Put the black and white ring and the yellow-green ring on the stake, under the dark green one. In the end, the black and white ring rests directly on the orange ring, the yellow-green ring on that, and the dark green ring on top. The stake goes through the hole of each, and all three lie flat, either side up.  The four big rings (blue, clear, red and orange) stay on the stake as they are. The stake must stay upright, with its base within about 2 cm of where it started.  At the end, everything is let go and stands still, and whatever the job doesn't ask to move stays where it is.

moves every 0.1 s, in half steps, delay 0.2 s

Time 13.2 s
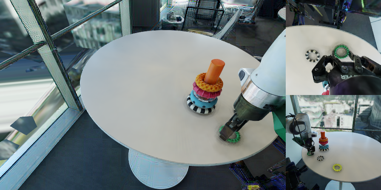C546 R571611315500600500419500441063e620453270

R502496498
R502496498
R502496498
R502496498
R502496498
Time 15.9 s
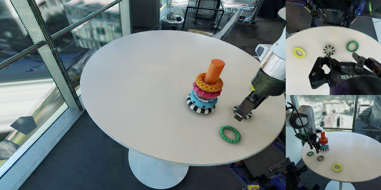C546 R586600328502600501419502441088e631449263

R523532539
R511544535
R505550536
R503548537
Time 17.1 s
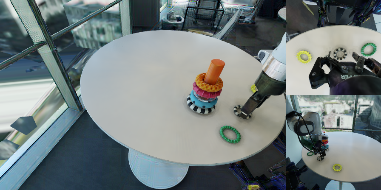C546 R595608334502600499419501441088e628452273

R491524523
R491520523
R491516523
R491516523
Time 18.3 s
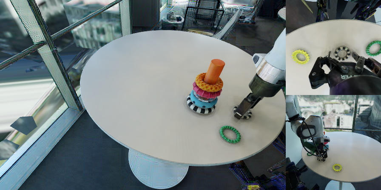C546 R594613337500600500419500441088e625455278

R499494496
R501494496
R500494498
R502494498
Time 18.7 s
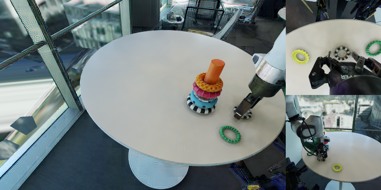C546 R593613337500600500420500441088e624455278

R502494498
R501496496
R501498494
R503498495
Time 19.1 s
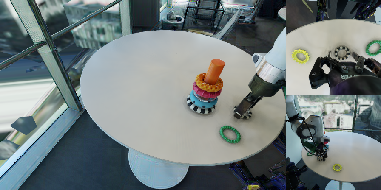C546 R593613337500600500419500441088e624455278

R504500493
R503500495
R503500495
hold
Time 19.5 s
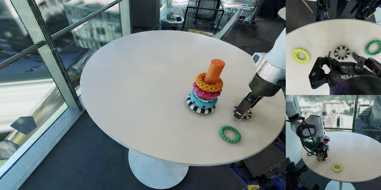C546 R593613337500600500419500441088e625455278

hold
hold
hold
hold
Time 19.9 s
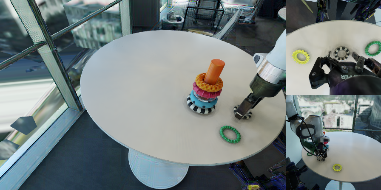C546 R594612336500600500419500441088e625455277

R500500502500500500460
R500500502500500500460
R500500502500500500462
R500500502500500500472
R500500500500500500481
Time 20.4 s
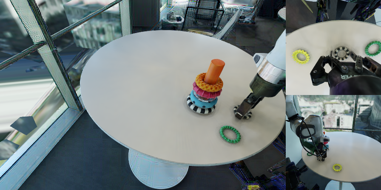C546 R594612336500600500419500441071e625455277

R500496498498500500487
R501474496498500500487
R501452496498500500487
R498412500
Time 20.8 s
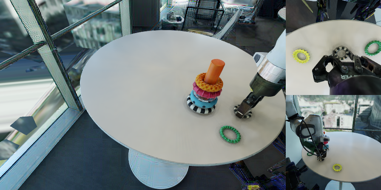C546 R594612336500600500419500441060e626454275

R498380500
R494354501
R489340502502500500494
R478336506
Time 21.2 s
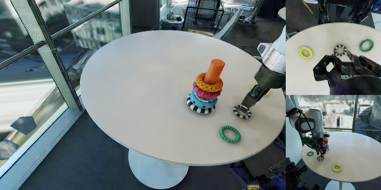C546 R593599336500600499420499441047e631450266

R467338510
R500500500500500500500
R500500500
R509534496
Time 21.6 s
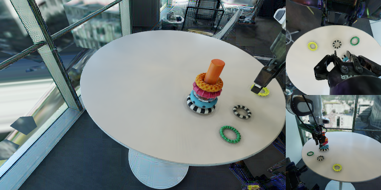C546 R590579337498600500420499440047e639447252

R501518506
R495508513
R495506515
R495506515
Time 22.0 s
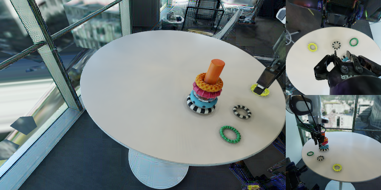C546 R591580335499600498420498440047e640447251

R497530516502500500540
R498552518504500501540
R502580519504500499539
R507598516502500498530
R507606514502500498521
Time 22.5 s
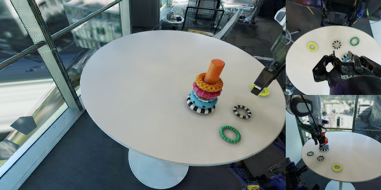C546 R591583336499600500420499440062e639447253

R509606514502498498512
R508580512
R506570511
R504560511
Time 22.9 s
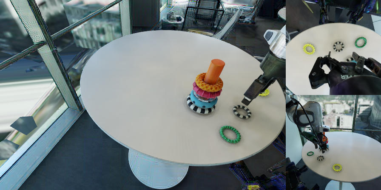C546 R592596337499600500419499441088e633449263

R504554511
R502548511
R502544511
R500538512
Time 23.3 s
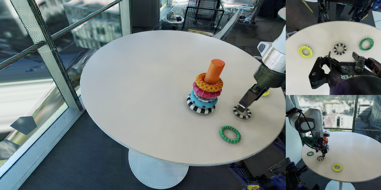C546 R592604337500600501419500441088e629451271

R500532512
R500530512
R498528512
R498528512
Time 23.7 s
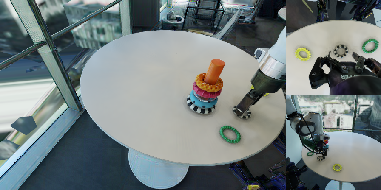C546 R593609337500600501419500441088e626453275

R498526512
R498520512
R496514511
R496510511
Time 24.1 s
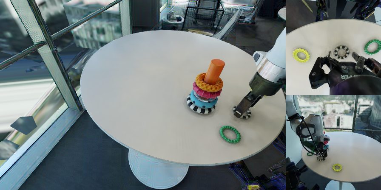C546 R593612337500600501419500441088e625454277

R496508511
R498506510
R499506506
R500504502
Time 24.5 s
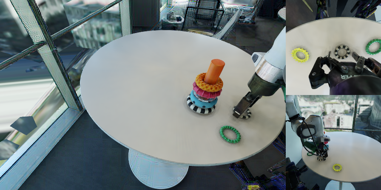C546 R592613338500600501420500440088e624455278

hold
hold
hold
hold
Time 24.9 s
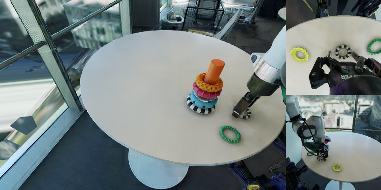C546 R593614339499600501420500440088e624456279

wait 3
R501494494
R500492490
R501490486
R501490486
R503490486
R503490486
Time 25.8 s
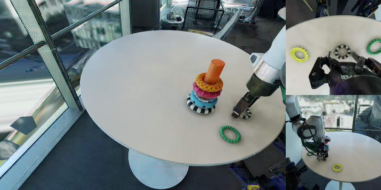C546 R592614339499600501420500440088e624456279

R505490487
R505490487
R502492490
R501494494
R499498496
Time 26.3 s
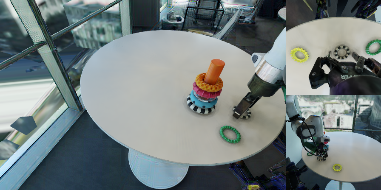C546 R593613337499600501420500440088e624455278

hold
hold
hold
hold
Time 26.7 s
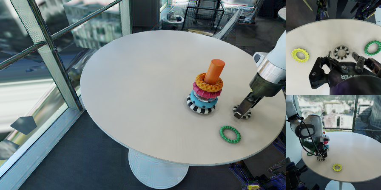C546 R593612337499600501420500440088e625454277

hold
hold
R502502502
R502502502
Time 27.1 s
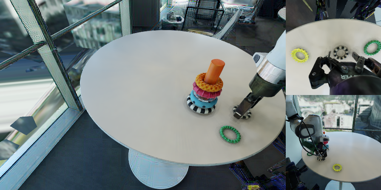C546 R593612336499600501420500440088e625454277

R502502502
R502502502
R502502502
R502502502
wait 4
R499502504
R499502504500500498460
R499500504500500498460
R500500502500500498462
R500500500500500500472
R500500500500500500481
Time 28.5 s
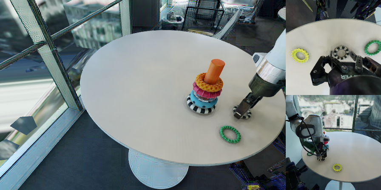C546 R592612337500600501420500440066e624455277

R500500500500500500487
R500500500500500500487
R500500500500500500487
R500476500
R500452500
R500412500
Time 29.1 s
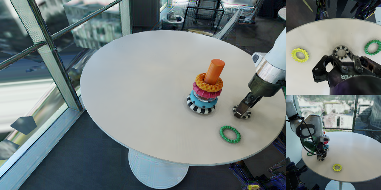C546 R592612337500600501420501440060e625454276

R500376500
R494346499
R491330496
R480326496
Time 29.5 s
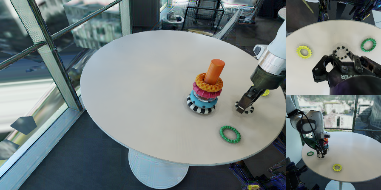C546 R592601338501600500420501440060e630451269

R472330496
R455344499502500502490
R440356504
R427386507
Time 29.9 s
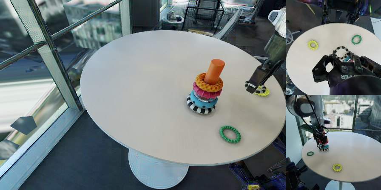C546 R589580339500600500420500441060e638447255

R420410512
R414440513
R409458516
R404476519
